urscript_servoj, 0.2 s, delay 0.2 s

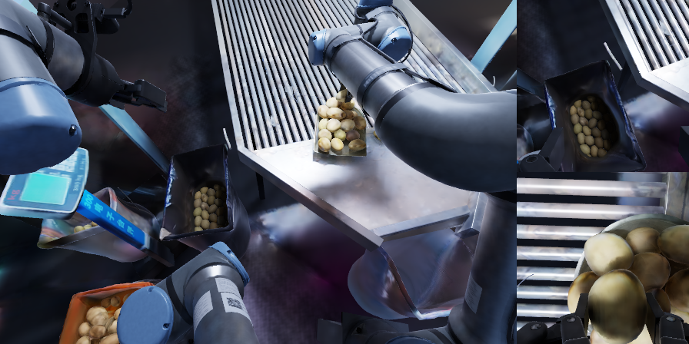R joints -73 -129 -67 -73 90 84, 753 -154 130, 0 0 -100, -92 -38 0, 45. L joints -45 -53 -111 -85 70 41, 370 306 418, 46 -2 -89, -1 -100 2, 87. Camera 67 -1 755, 47 14 -87, 16 -98 -7
servoj([-1.2671, -2.2595, -1.1661, -1.2815, 1.5661, 1.4657]) # right
rq_move(125) # right
servoj([-0.7859, -0.9332, -1.9453, -1.4897, 1.2270, 0.7086]) # left
rq_move(1) # left

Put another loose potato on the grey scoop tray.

servoj([-1.2679, -2.2686, -1.1755, -1.2650, 1.5662, 1.4650]) # right
rq_move(243) # right
rq_move(0) # left
